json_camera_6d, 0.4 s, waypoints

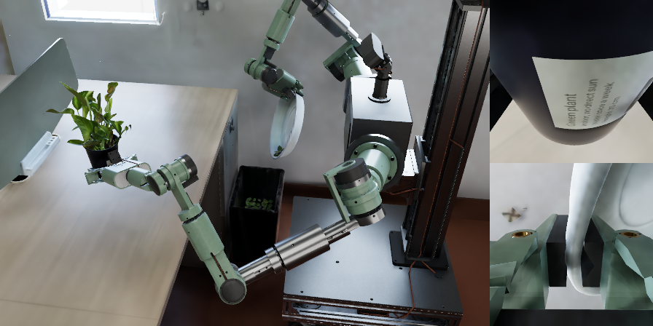R 208 -266 2081, 56 18 81, -72 60 36, 7. L -384 10 1474, -56 -11 82, 79 -35 50, 71. Camera 1012, 0 -83 -56
{"right": {"position": [0.208, -0.266, 2.081], "rotation": [0.417, 0.781, -0.465, -0.716, 0.597, 0.361], "gripper": 0.007}, "left": {"position": [-0.384, 0.010, 1.474], "rotation": [-0.228, -0.932, -0.282, 0.794, -0.346, 0.501], "gripper": 0.071}}

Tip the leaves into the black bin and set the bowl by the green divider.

{"right": {"position": [0.103, -0.264, 2.084], "rotation": [0.724, 0.605, -0.331, -0.465, 0.783, 0.414], "gripper": 0.000}, "left": {"position": [-0.383, 0.009, 1.477], "rotation": [-0.217, -0.932, -0.289, 0.798, -0.340, 0.498], "gripper": 0.030}}
